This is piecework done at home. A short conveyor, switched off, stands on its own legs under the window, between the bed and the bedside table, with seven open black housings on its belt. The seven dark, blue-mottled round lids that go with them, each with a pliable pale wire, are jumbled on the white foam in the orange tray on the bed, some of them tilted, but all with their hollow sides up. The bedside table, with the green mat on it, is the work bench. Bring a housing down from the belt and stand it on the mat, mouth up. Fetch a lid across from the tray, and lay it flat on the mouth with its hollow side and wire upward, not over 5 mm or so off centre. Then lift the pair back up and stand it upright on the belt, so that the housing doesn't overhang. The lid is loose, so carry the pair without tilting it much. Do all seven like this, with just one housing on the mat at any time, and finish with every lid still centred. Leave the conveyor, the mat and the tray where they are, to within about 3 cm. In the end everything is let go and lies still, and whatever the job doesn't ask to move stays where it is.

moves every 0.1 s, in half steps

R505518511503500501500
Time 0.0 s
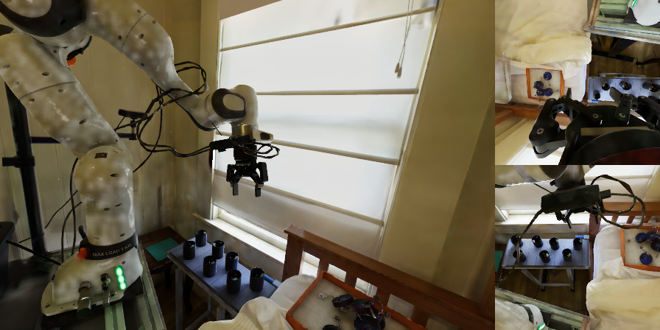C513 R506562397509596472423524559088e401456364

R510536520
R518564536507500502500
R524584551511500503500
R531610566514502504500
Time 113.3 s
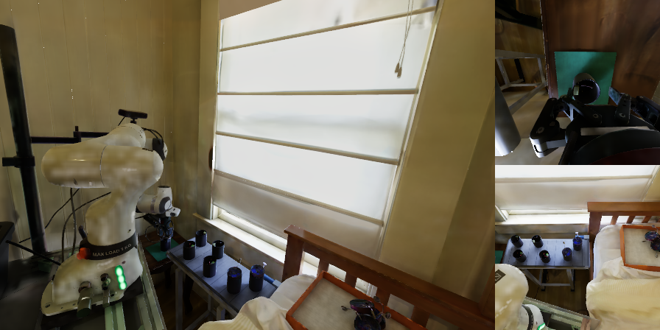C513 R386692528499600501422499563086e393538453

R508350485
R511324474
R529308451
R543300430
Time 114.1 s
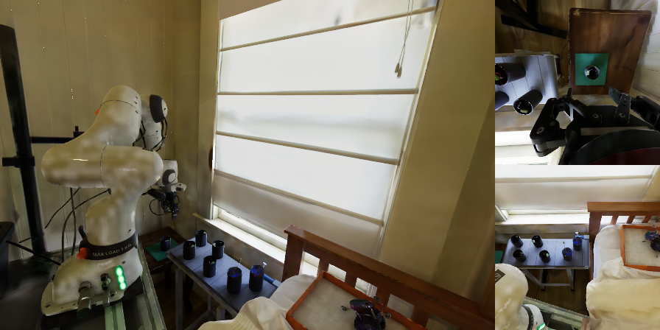C513 R400650518500600499423500564086e398497444

R633422337
R636436338
R633442341
R626442347504500501500
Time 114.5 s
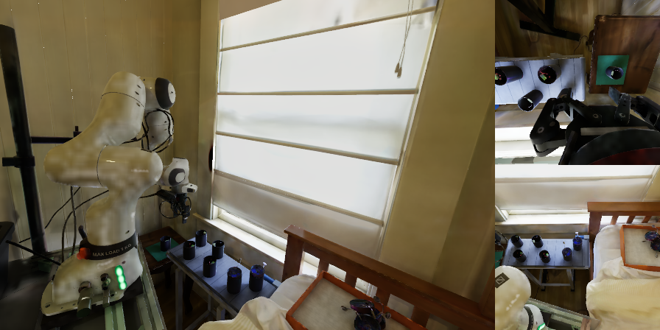C513 R422643497500600498424502565086e409483437

R621440351504500501495
R616440355504498501495
R615440359506498500494
R616440361506498500500
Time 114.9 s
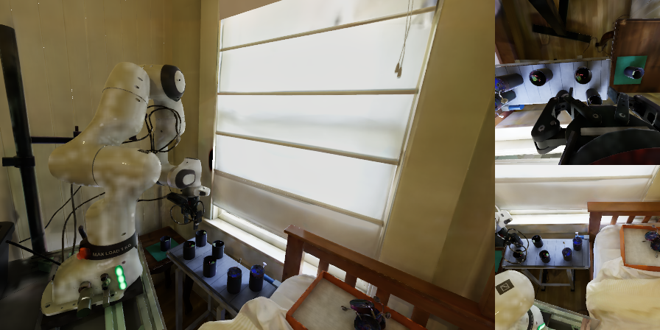C513 R443638476500600497425502566080e421475428

R616442363506498500500
R617442365506496500500
R619444366506496498500
R620444368508496498500
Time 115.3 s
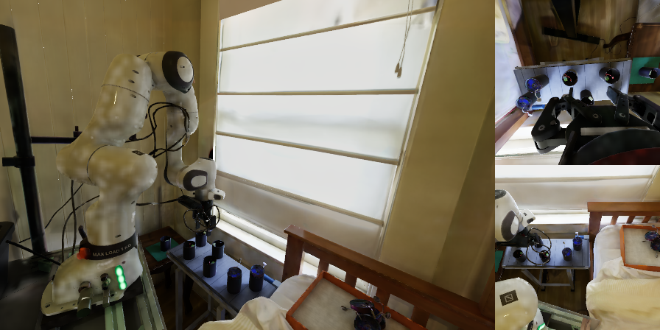C513 R463633456499600497426501567080e433468417

R620446368508498498500
R621446370508498498500
R621448370505498496500
R619448371505498496500
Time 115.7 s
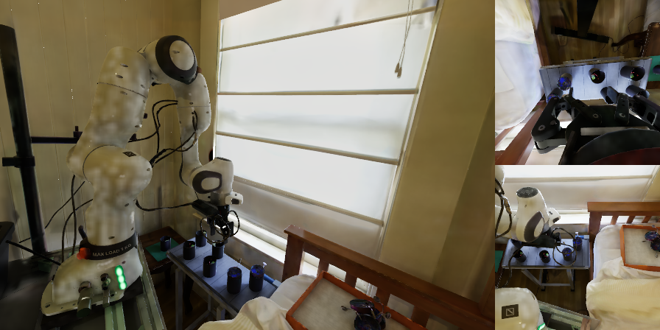C513 R484627436500600498427501568080e440464405

R615450372
R614452374
R616454376
R624454380503498497500
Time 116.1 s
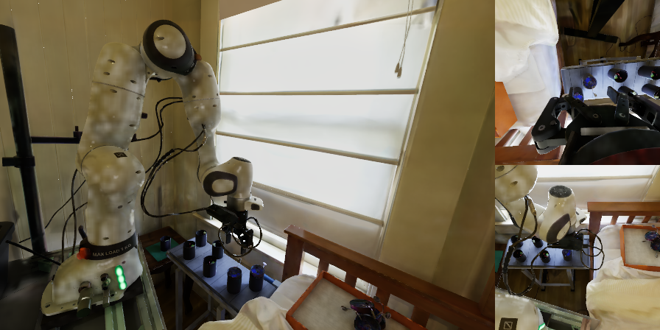C513 R502622416500600500427500569080e445462394

R628456380505498488500
R631460382509498481500
R630462380511498476500
R634464380512498471500
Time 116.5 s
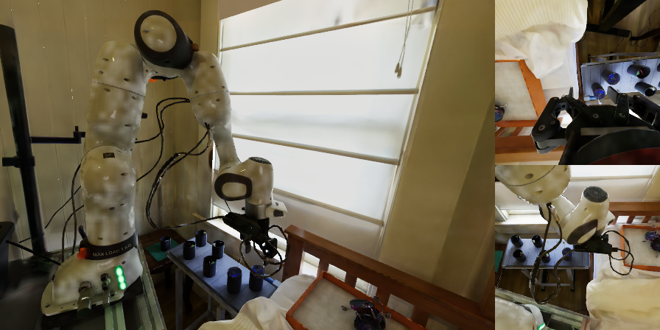C513 R522617397508600504428503569080e448462387

R637466382513498467500
R641470380511498467500
R645476379509500468500
R648480376509500468500
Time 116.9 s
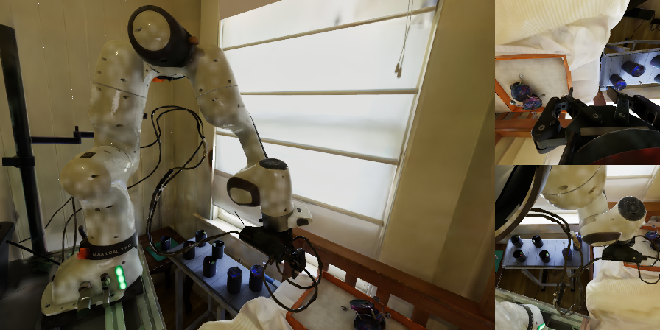C513 R541611379522597512429508570080e453464379

R648484378507500468500
R646488379507500468500
R639496389506500471500
R632502400507498475500
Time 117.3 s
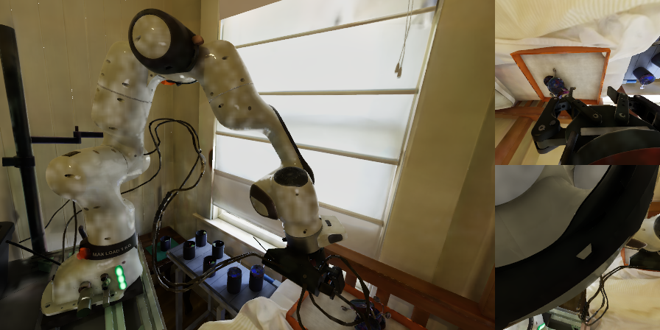C513 R560608360537591516432515571080e461469370

R621514418505498482500
R612520429503498489500
R596532451502500493500
R583540465
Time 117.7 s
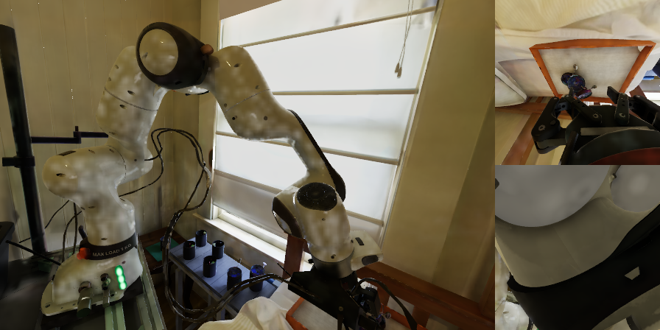C513 R575610351543588519433517572080e469476364

R562542476
R547542481
R531528484
R519514486
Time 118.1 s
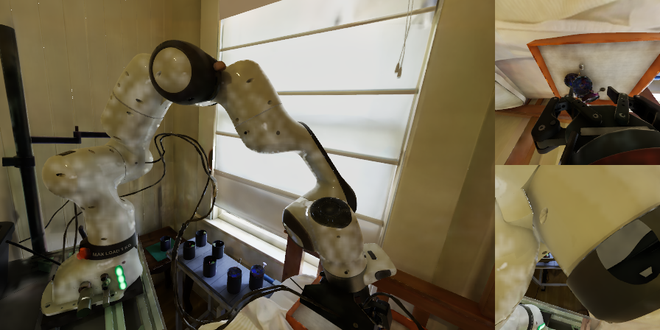C513 R580615350543588520433516572080e475481362

R512504486
R508498487
R507498487
R505498488
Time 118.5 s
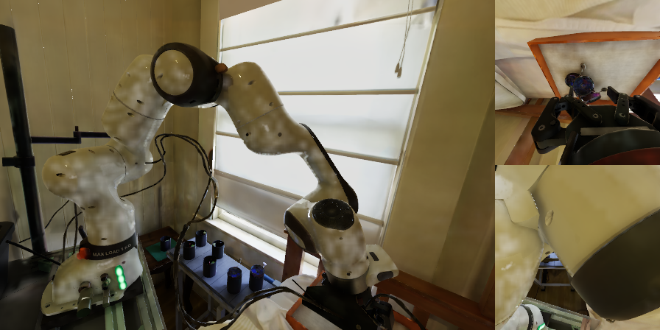C513 R582616350543588520432517572080e476482362

R503500489
R501500489
R502502493
hold
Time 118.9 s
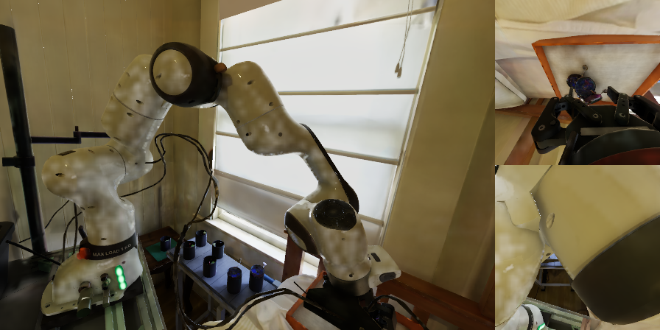C513 R582616348543588519432518571080e476482361

hold
hold
hold
hold
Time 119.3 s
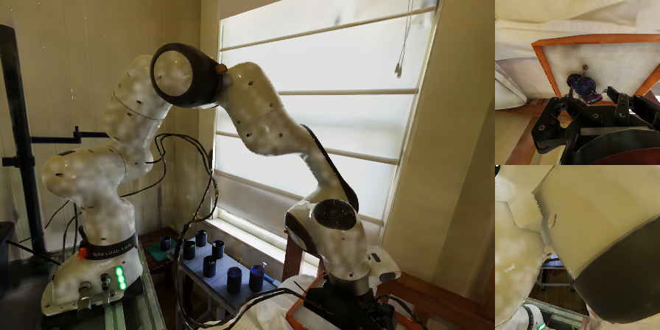C513 R582616349543588519432518571080e476483361

hold
hold
hold
R506504500490478495500
R515510500482458491500
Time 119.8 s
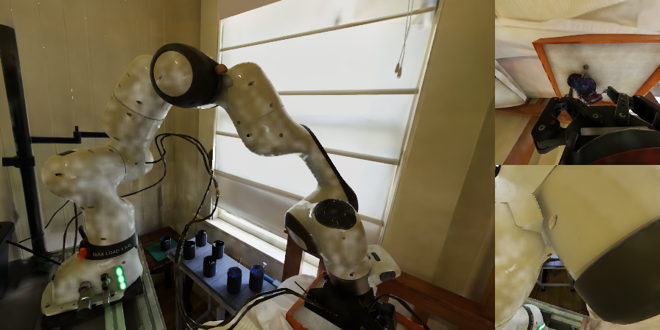C513 R582616349543588519430520568080e476483361

R521518500475440487500
R525524499472432486500
R525528499479446488500
R523530501487464492500
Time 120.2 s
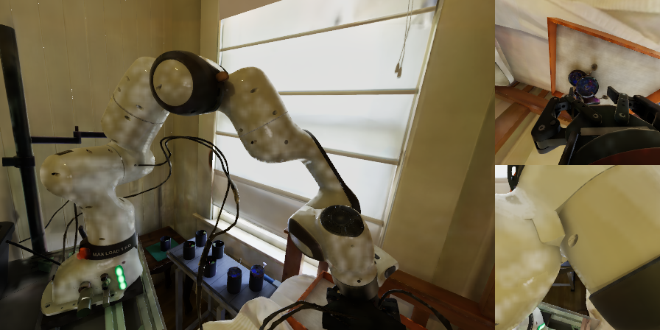C513 R585619349542588520415530544080e478486357

R520528504492480494500
R516524505494488495500
R513518507497490497500
R510512505497492497500
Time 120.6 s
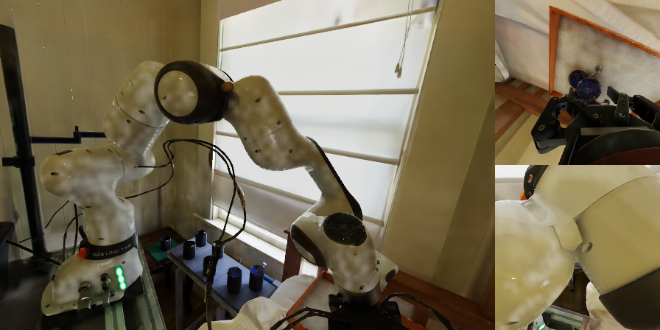C513 R587622350543588521414532539080e480489356

R506508500497494499500
R504504499497494499500
hold
hold
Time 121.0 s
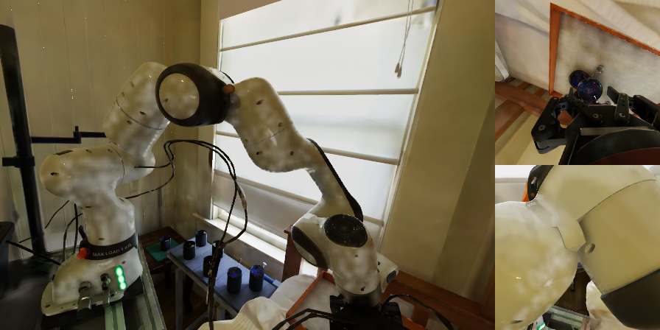C513 R588623350543588521414533538080e480490356

hold
hold
R500502500500498500460
R500502500500498500460
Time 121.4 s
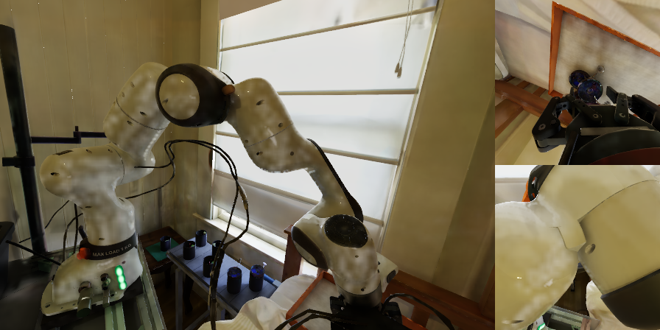C513 R588623350543588521413534537072e480490356

R500500500500500500460
R500500500500500500460
R498500501502500499460
R498500501502500499460
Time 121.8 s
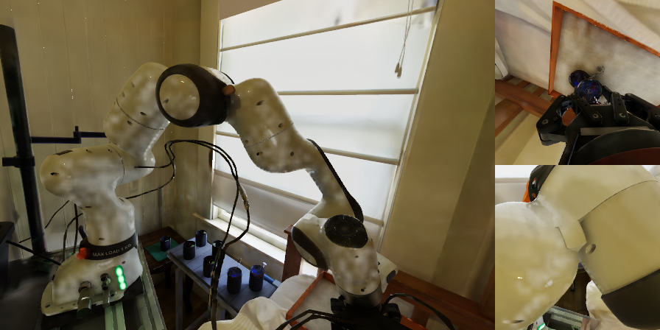C513 R588623350543588521413534536060e480490356

R498500501502500499460
hold
hold
hold
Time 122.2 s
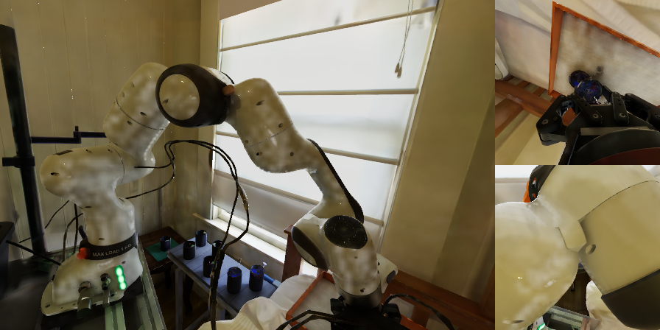C513 R588623349543588521413534536060e480490356

R496482501
R494464502
R482436508
R467408516
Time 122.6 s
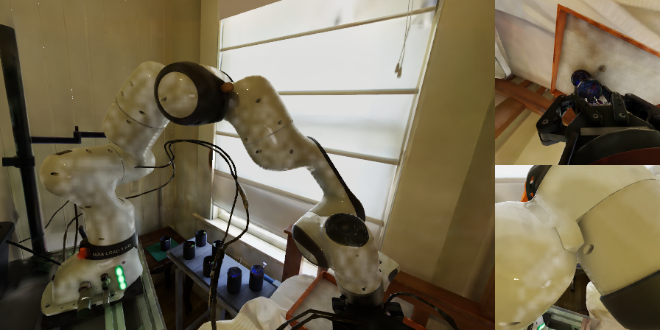C513 R589620349544587521413535536060e479488356

R426410546502502506490
R388422571501506510490
R352452603499518523490
R333478624497528537490
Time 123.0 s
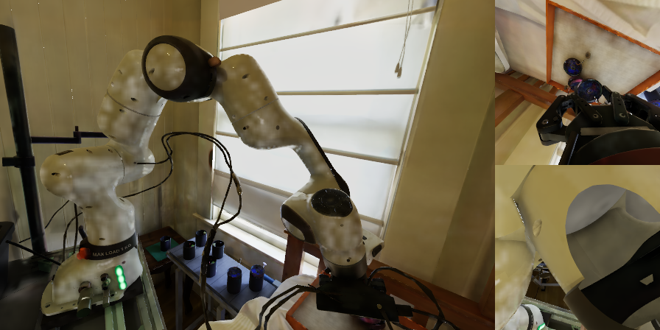C513 R578612358540589522413529539060e472479362

R323494631492536542490
R322498629488540543490
R324498622486544542490
R327498615486546542490
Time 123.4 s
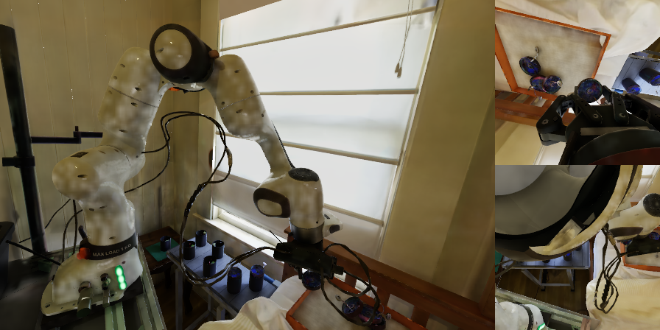C513 R556615379522597512416512553060e464471378

R326500613485546540490
R327502611485546540490
R332502611487546531490
R337504610490548522490
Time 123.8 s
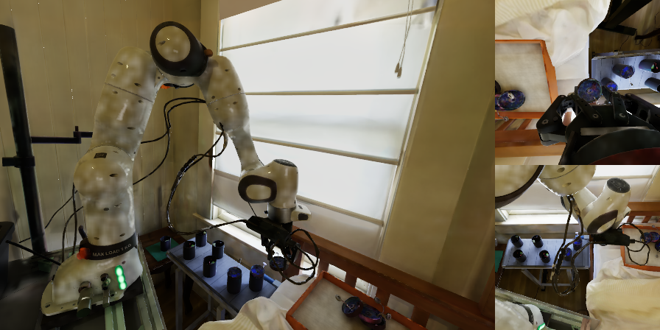C513 R534618398504600503428501569060e456467389

R339506609493548513490
R337510608496546508490
R341510608499546503490
R346510609499544498490
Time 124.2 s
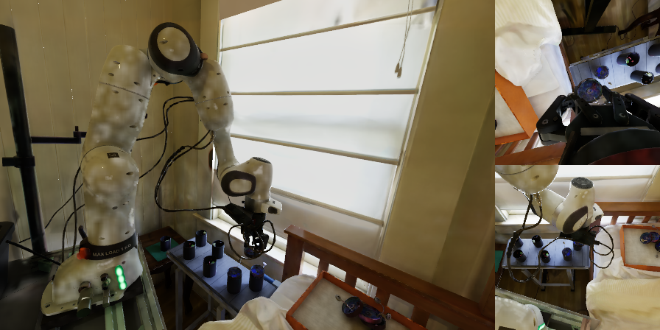C513 R512621416498600500445499583060e449464395

R346512611499544496490
R347514615499544496490
R347516615501544496490
R350518616501544496490
